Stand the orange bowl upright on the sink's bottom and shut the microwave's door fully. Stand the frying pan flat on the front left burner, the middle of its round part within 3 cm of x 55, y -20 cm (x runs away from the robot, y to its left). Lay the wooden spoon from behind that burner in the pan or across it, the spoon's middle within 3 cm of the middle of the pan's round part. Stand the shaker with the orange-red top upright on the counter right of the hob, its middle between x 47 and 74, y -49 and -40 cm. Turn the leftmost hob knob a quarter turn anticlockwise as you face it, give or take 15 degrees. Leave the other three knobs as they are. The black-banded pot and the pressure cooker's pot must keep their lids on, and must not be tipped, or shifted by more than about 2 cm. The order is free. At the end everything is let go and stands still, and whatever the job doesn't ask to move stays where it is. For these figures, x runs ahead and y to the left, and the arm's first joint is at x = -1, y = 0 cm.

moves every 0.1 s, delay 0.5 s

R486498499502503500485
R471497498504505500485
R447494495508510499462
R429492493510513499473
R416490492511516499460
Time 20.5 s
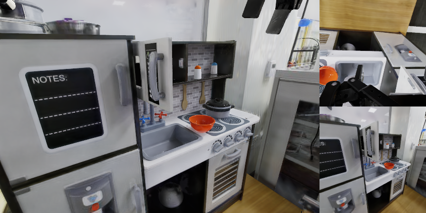C519 R543493322473596506421482441090e628443219

R409488493512517499460
R411492504511518500460
R414497515511518500460
R429507536510518500467
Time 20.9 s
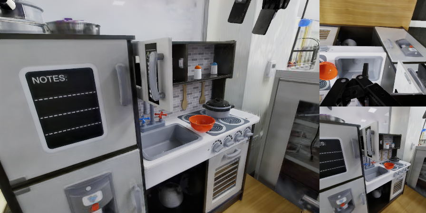C519 R535492322474596513418485445070e625442220

R441515551510517499477
R455520559509515499488
R464522560508513499500
R484517552506509500500
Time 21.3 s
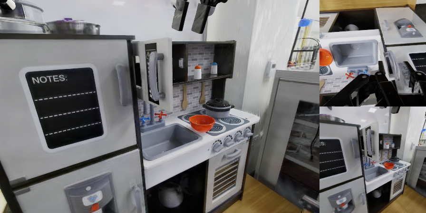C519 R510491319478593531410494457028e615436221

R500512544504505500500
R515506536503502501500
R525502531504500501500
R535501533505497500500
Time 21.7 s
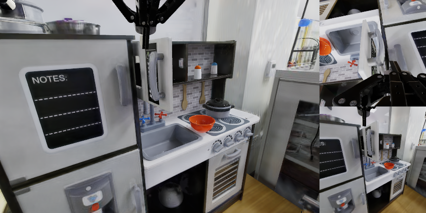C519 R495495329484589544405498470000e599429227

R542501536505494500500
R547500544506492500500
R548499549507490500500
R543499555507489500500
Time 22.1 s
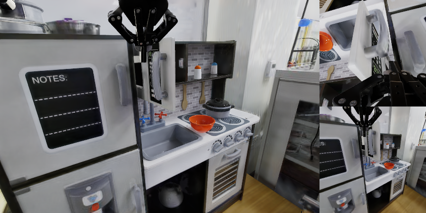C519 R493501344487587548403499476000e589425235

R537500558506488500500
R527501563506488500500
R518502567505488501500
R507502571505488501500
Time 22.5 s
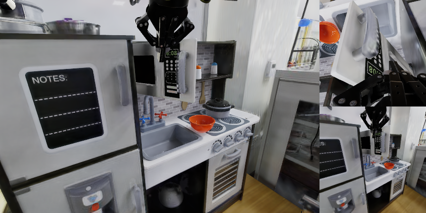C519 R505502356484585550404498472000e591425237

R498500574504488501500
R490499570504489501500
R484499565503489501500
R481500555503491502500
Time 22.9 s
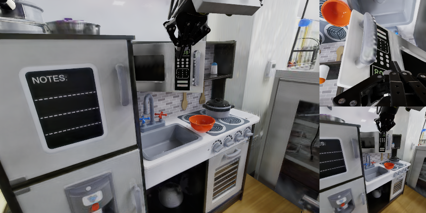C519 R517501373478581554407499463000e593423244

R480499548503491502500
R483498536502493502500
R486497527502495501500
R488495520502497501500
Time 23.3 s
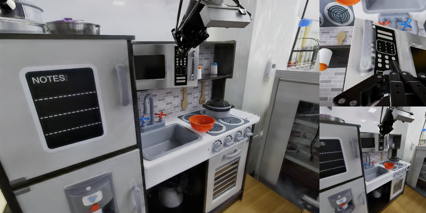C519 R521502392472579555411500455000e591420259

R490494516
R492494511
R494495509
R496495507
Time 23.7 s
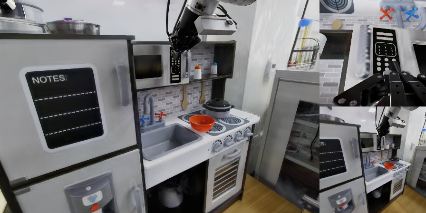C519 R518503403467577554414500449000e588420272

R497495506
R497495506
R497495506
R497496505
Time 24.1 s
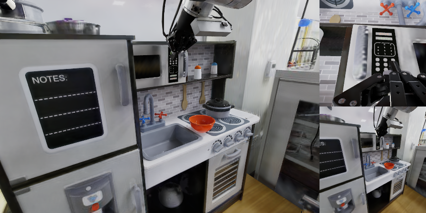C519 R516504407467577554415500448000e587420275

R498497504
R499499502
R499499502
R499499502
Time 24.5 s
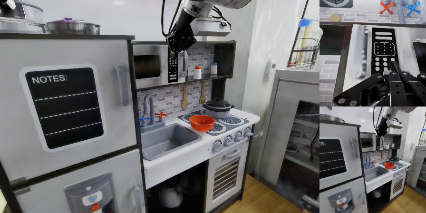C519 R515503407466577554415500448000e587420276

R499499502
R499499502
R499499502
R499499502
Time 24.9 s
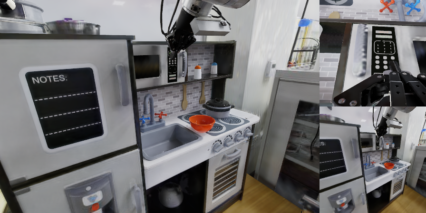C519 R515503408466576555415500447000e587420276

R499499502
R499499502
R499499502
R508503495497503500500
R518507487493506501500
R534516476487511502500
R548524464481516503500
R559538462477521503514
R565548464474524503508
R564560475473525504514
R561569485473525504505
R556574494473525504517
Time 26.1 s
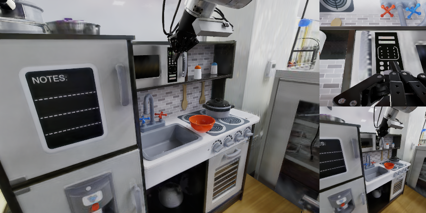C519 R519505407467579551413496451000e587420276

R552578499473525503510
R547575503474524503515
R542571506475523503507
R534558508478520503510
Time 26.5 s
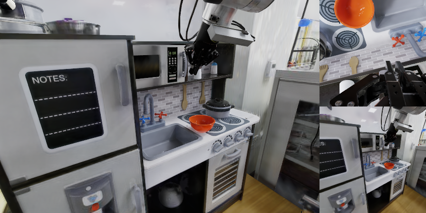C519 R533517401472588539406484469011e590420274

R528548507481517503505
R516529505486512502500
R507513501491508501500
R501502499494506501500
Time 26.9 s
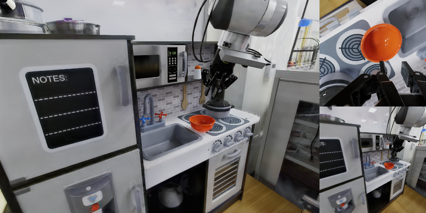C519 R552542399475595520403475499033e588422287

R498496496496505501500
R499495494496504501500
R499496493496504501500
R500497493497503501500
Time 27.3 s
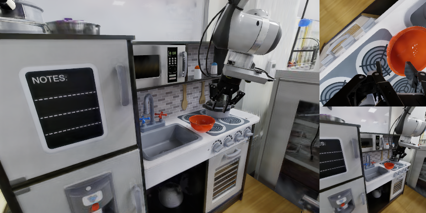C519 R561557402476597509405474516040e586427299

R501497495
R502497496
R502497497
R502498497
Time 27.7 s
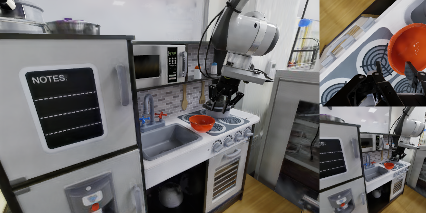C519 R561558402475597507405474519040e585428301

R501499497
R501501497
R501502497
R502502497
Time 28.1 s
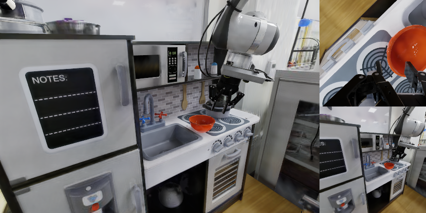C519 R561557402474596506406474522040e586428301

R502501498
hold
hold
hold
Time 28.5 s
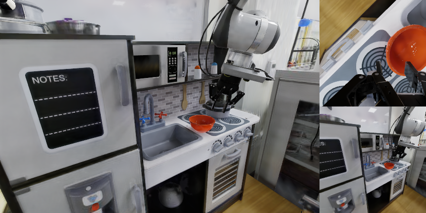C519 R561556402474596506406473522040e586428301

hold
hold
hold
R495511501
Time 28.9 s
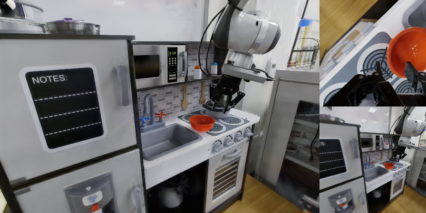C519 R561557401474596506406474522040e586427300

R490520500
R486530501
R483538503
R485537505
R488532507
R490525508
R491520509
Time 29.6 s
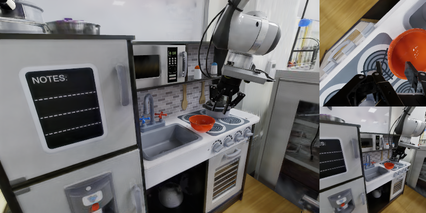C519 R560558400475597506406474521040e586428301

R491513510501500502490
R492509510501499502490
R493507510501499502493
R493506510
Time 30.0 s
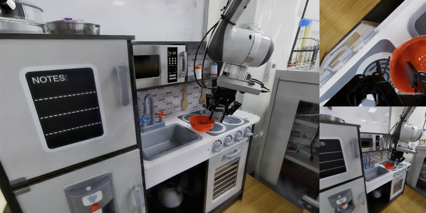C519 R558567399476597505405476522040e584430305

R493506510
R493506510
R494506509
R496505507
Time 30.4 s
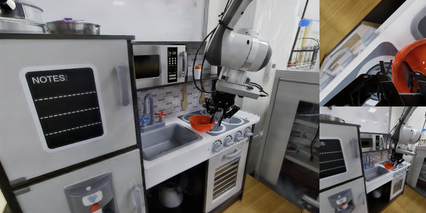C519 R557570399476597505406476522030e583431307

R497503504
hold
R501499500500500500470
R502498499500500500470
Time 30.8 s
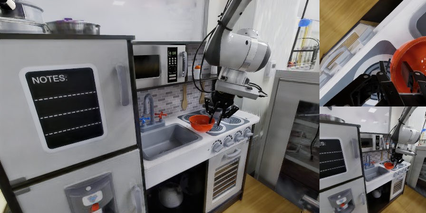C519 R556570400475597506406474522030e583432308

R502498499500500500474
R502498498500500500484
R501498498500500500492
R500498498500500500492
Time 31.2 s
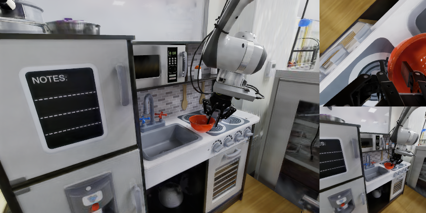C519 R555572401475597506406474521028e582433310

R500498498500500500492
R500498498
R500498498
R500498498
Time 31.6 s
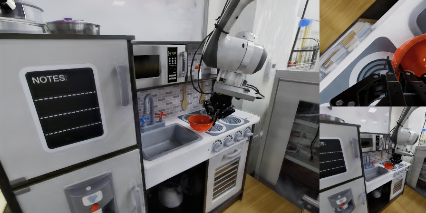C519 R555572402475597506406474521008e582433310

R500498498
R501491498
R501485498
R501479497
R501476495
R501482493
R502489492
R503496492497501498492
R504501492497501498492
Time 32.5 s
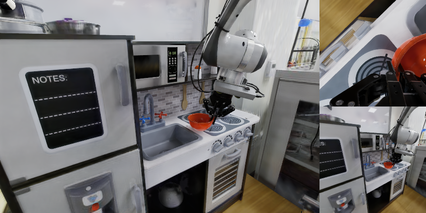C519 R555570403474596507406473521008e582433309

R503502494498501498492
R502501497
hold
hold
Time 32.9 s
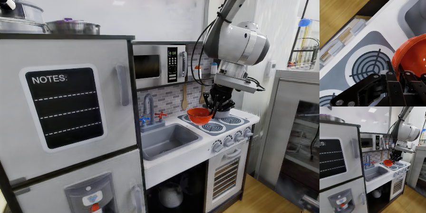C519 R555564403473596508406472520008e583431306

hold
hold
hold
hold
